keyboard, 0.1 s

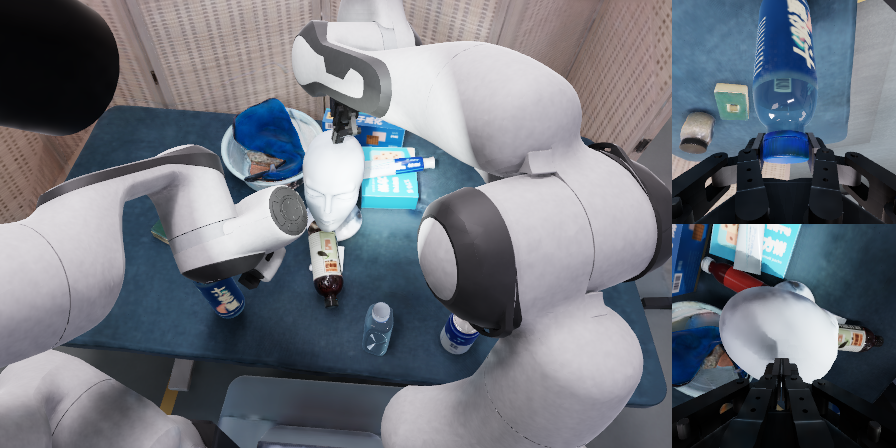R 8 697 661, -16 99 0, 29 5 -96, 1. L -256 777 434, -60 77 22, -37 -3 -93, 36. Camera 996, 0 84 54, 100 0 0

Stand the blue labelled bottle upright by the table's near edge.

R> d21 r2 s3 k1 q3 l2 x1 L> d8 f3 s18 i1 e1 j3 x36
